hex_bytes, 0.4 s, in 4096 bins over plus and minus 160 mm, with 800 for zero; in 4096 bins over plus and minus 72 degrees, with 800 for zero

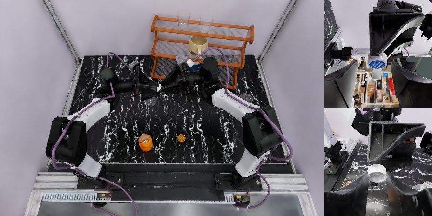R -17 653 478, -99 -6 -15, -15 2 99, 29. L -38 663 477, 99 0 14, -1 -100 3, 56. Camera 967, -2 86 50, 100 2 0

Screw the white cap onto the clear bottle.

800800800800800800D61804801801800800800647
